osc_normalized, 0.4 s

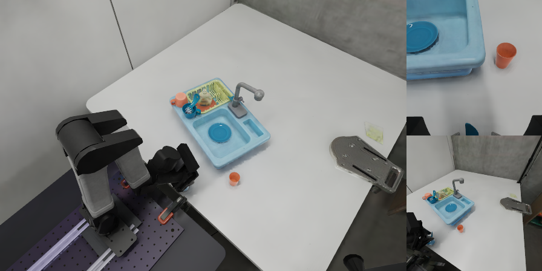R 284 -58 80, 71 -25 -66, -35 -94 -3, 40. Camera 65 -321 897, 40 36 -84, 66 -75 0

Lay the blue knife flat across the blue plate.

[-0.001, 0.001, 0.005, 0.000, 0.005, 0.002, 0.05]
